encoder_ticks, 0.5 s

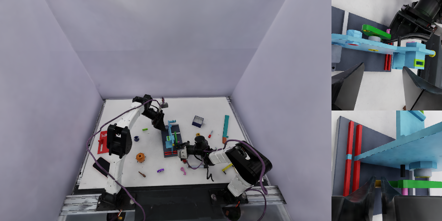R joints 29 100 26 42 -41 -66, 284 -45 47, 24 89 -38, 76 7 64, 10. L joints -19 135 125 -78 62 42, 373 36 158, -26 -84 -48, -77 -11 62, 59. Camera -55 41 878, 62 -2 -79, -4 -100 0
2379,3181,2345,2526,1582,1298,10,1832,3581,3467,1166,2750,2522,59

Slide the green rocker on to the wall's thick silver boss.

2381,3180,2347,2541,1583,1298,0,1832,3581,3467,1168,2750,2522,60
